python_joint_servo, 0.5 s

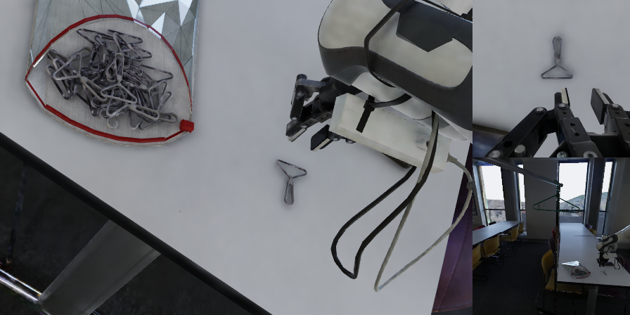R joints -26 46 -1 -86 1 132 -6, 638 -327 74, 0 -2 -100, 37 93 -1, 31. Camera 302 210 696, 38 -52 -76, -22 -85 47
arm.servo_j([-0.449, 0.796, -0.025, -1.497, 0.025, 2.309, -0.105])
arm.gripper.move(0.031)

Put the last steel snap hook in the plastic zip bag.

arm.servo_j([-0.488, 0.788, -0.016, -1.514, 0.039, 2.311, -0.157])
arm.gripper.move(0.030)
